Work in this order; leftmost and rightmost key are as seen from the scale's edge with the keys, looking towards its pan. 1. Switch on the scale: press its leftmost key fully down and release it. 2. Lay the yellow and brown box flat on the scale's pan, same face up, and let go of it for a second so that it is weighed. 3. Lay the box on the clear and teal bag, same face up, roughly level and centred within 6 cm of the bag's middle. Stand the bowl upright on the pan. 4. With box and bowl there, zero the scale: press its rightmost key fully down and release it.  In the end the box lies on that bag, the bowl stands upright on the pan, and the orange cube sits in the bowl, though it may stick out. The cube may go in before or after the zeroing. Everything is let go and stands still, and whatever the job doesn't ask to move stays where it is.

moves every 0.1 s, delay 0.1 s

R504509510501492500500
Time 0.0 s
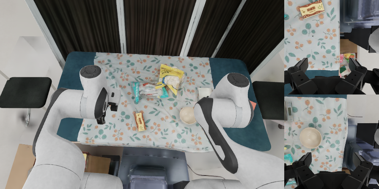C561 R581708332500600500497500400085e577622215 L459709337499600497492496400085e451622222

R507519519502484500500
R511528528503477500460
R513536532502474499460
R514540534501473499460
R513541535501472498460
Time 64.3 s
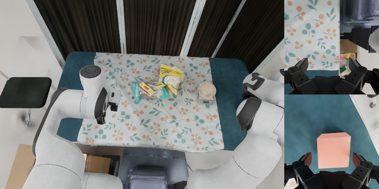C561 R677761376499600500584500445085e609639300 L459709337499600497492496400085e451622222

hold
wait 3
R501507501
R503513502
R504514503
R503516503
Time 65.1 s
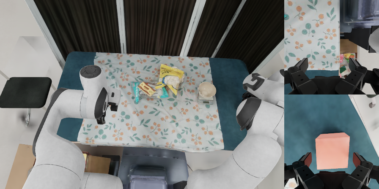C561 R678763376500600500584500445085e609640301 L459709337499600497492496400085e451622222

R503516503
R502514503
R501510502
R501508502
R500508502
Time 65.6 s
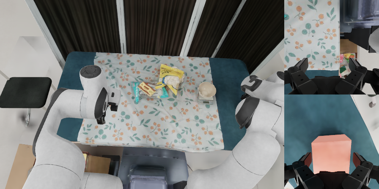C561 R679768376500600499584499445085e610643303 L459709337499600496492496400085e451622222

R500509502
R500507502
R499505501
R499502501
R499500502
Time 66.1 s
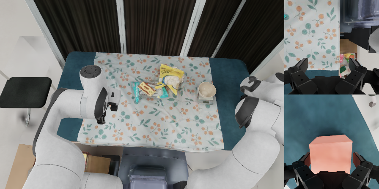C561 R679770376500600499584499445085e611644304 L459709337499600496492496400085e451622222

R499500501
hold
R498500501501501501460
R498500500501501501460
R498500500501500501460
R498500500500500501460
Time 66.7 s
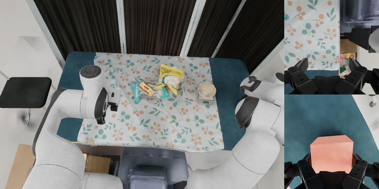C561 R679769377500600499583500444066e611644304 L459709337499600496492496400085e451622222

R498500499500500501460
R498500499500500500460
R498500499500500500460
R498500499
R498500499
R498500499
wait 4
R499500498
R499499498
R499499498
R499499498
hold
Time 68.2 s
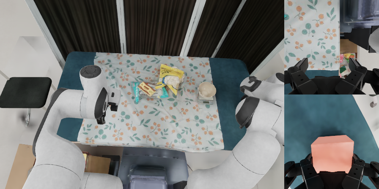C561 R678770377500600500583500444066e611643303 L459709337499600496492496400085e451622222

hold
hold
hold
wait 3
R500482501
R498465502
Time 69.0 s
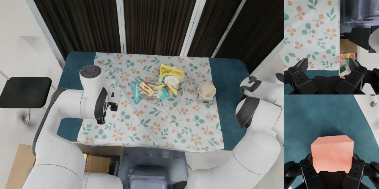C561 R678769376500600500583500445066e610642302 L459709337499600496492496400085e451622222

R489454505
R479448507
R469454509
R463462509
R459473510
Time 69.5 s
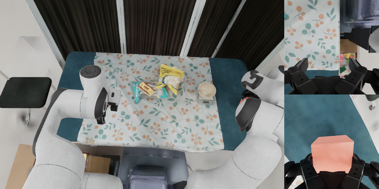C561 R672754381501600502584500445066e606637299 L459709337499600496492496400085e451622222

R459480510
R458484511
R459486511
R459487512
R459488512
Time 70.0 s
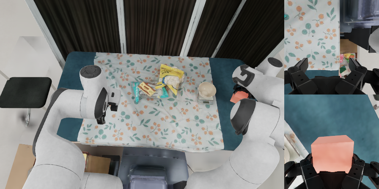C561 R657749387501600501584500445066e599633297 L459709337499600496492496400085e451622222

R459488512
R459489512
R459489512
R460489513
R460489513
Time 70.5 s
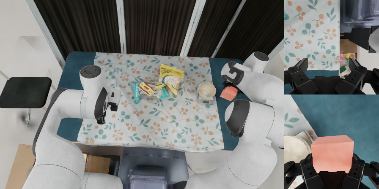C561 R641747394501600502584500445066e594631297 L459709337499600496492496400085e451622222

R460490513
R460490513
R462491514
R474492510
R477494510
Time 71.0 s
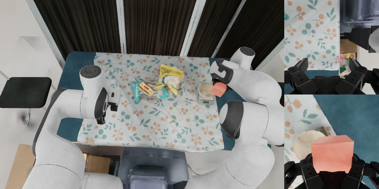C561 R625745400500600502584501445066e590631297 L459709337499600496492496400085e451622222

R481494510
R482495510
R485495510
R488499509
R492502508
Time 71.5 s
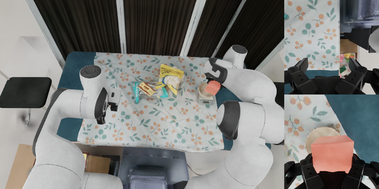C561 R618745402500600502584501445066e588631298 L459709337499600496492496400085e451622222

R494504508
R495506508
R496508508
R496508509
R496508510
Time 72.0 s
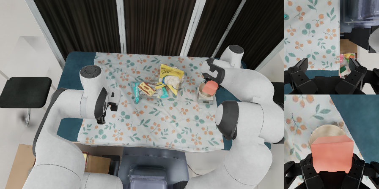C561 R615747402500600501584501445066e588631299 L459709337499600496492496400085e451622222

R498506510
R499504511
R501502511
R502501511
R502501511
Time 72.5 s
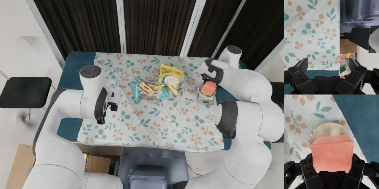C561 R614748402500600500584500445066e587632300 L459709337499600496492496400085e451622222

R502501511
R502502510
R502502506
R501501503
hold
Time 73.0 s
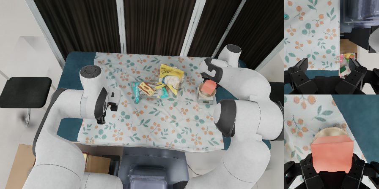C561 R615749405500600500583500444066e588633301 L459709337499600496492496400085e451622222

R500498498
R500498497
R500498497
R500499497
R500499498
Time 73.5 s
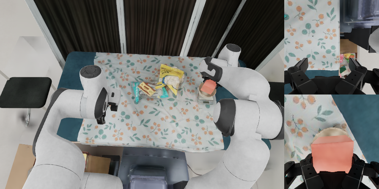C561 R615749405500600500583500444066e588633302 L459709337499600496492496400085e451622222

R501499498
R501499498
R500499498
R500499498
R499499498
R499499498
R499499498
R500499498
R500499498
R500499498
R500499498
R499500498
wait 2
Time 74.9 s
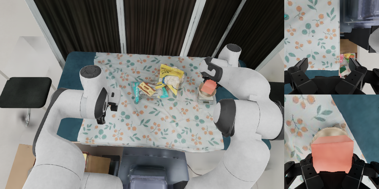C561 R615748405500600500583500444066e588633301 L459709337499600496492496400085e451622222

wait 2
R500504504
R501507506
R501508506
R501511507
R501514508
R501514508
R501514509
R501514509
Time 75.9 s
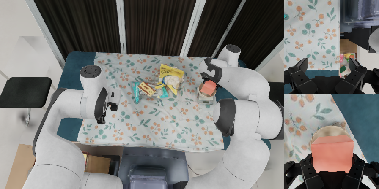C561 R615750404500600498583499444066e588634302 L459709337499600496492496400085e451622222

R501512509
R501510508
R501508507
R500508505
R500508505
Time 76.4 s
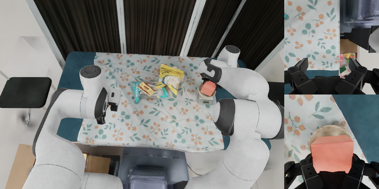C561 R615751404500600498583499444066e588634302 L459709337499600496492496400085e451622222

R500508506
R501507507
R501506507503500500490
R501506507503500500490
R501506507503500500490
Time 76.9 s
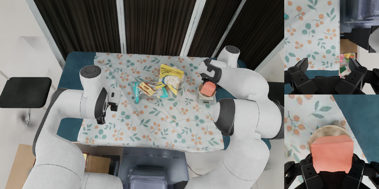C561 R615751403500600498583499444066e588634302 L459709337499600496492496400085e451622222

R500506506
R500505505
R500504504
R499503503
R499501502
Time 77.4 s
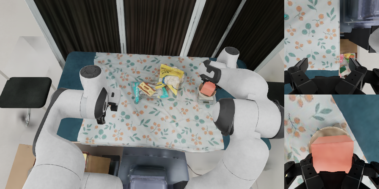C561 R615753404501600500583499444066e588634303 L459709337499600496492496400085e451622222

R499500502
R499499502
R500499502
R500499502
R500499502
R500499502
hold
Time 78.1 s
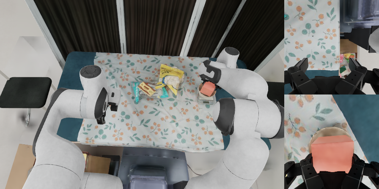C561 R615753405500600500583500444066e588635303 L459709337499600496492496400085e451622222

hold
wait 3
R500502499
R500503499
R500504499
R500505499
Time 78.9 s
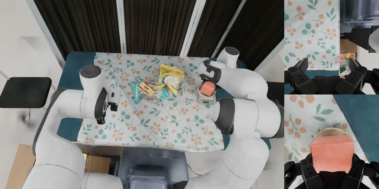C561 R615753405500600500583500444066e588635303 L459709337499600496492496400085e451622222

R500504499500500500519
R500503499500500500519
R500503499500500500519
R500502499500500500513
R500494500
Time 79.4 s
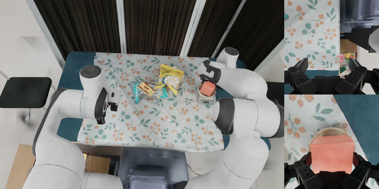C561 R615754405500600500583500444085e588635304 L459709337499600496492496400085e451622222

R500486500
R500471500
R500457498
R499444494
R499435491
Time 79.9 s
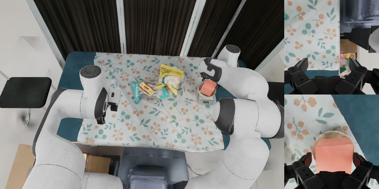C561 R615747408500600502583501444085e588634302 L459709337499600496492496400085e451622222

R499450489
R499468488
R500486487
R500496488497500499500
R500499488497500499500
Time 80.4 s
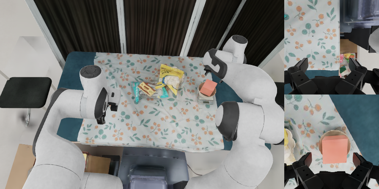C561 R615735407499600502583502444085e587630297 L459709337499600496492496400085e451622222

R501498490
R501497492
R501497494
R500496495
R500497497
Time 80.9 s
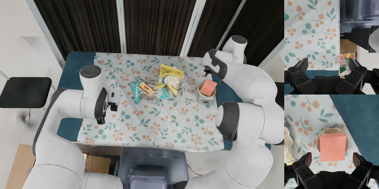C561 R615735405500600500583500445085e587630297 L459709337499600496492496400085e451622222

R500498498
hold
hold
hold
hold
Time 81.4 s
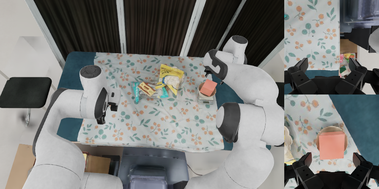C561 R615734405500600500583500444085e587629296 L459709337499600496492496400085e451622222

hold
R500501502
R500501502
R500501502
R500501502
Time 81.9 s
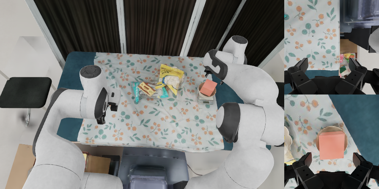C561 R615734404500600500583500444085e587629296 L459709337499600496492496400085e451622222

R500501502
R500501502
R500501502
R500501502
R500501502
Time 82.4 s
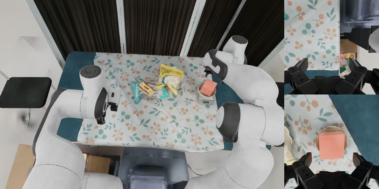C561 R615734404500600500583500444085e587629296 L459709337499600496492496400085e451622222

hold
R501501502
R501501502
R501501502
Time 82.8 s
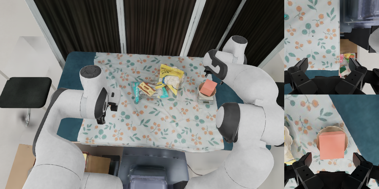C561 R614734405500600500583500444085e587629296 L459709337499600496492496400085e451622222

R501500502
R501500502
R501500502
R501500502
R501500502
R500500502
done
